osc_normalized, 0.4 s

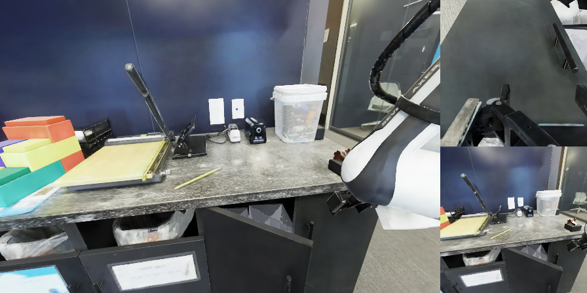R 661 -35 -57, 42 3 -91, -4 100 1, 76. Camera 267 319 329, 93 -1 -37, -4 -100 -6

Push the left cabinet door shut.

[-0.422, 0.472, 0.116, 0.048, 0.167, 0.008, -0.68]
